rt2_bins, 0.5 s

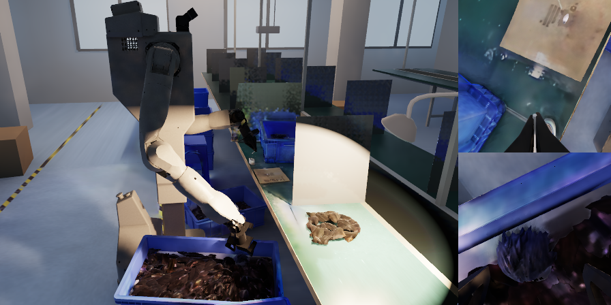R 326 -460 -230, 21 29 -93, 80 -60 -1, 86. L 474 9 98, 43 -35 -83, -86 -43 -27, 2. Base. Camera 83 -1785 751, 13 93 -34, 99 -13 0

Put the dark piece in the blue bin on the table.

0 127 132 125 130 128 127 11 128 128 128 128 128 128 254 128 128 128
